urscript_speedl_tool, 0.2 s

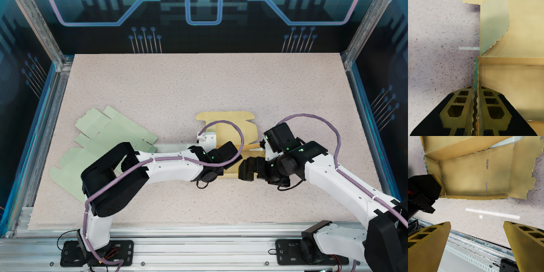R 159 867 363, -38 91 15, 93 38 1, 85. L 8 921 444, -3 82 57, 100 1 2, 6. Camera 951, 0 86 50, 100 0 0

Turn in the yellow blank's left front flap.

speedl(in_tool([-0.002, 0.000, 0.003, 0.00, 0.00, 0.00]), a=5) # right
rq_move(22) # right
speedl(in_tool([0.000, 0.000, 0.000, 0.00, 0.00, 0.00]), a=5) # left
rq_move(243) # left
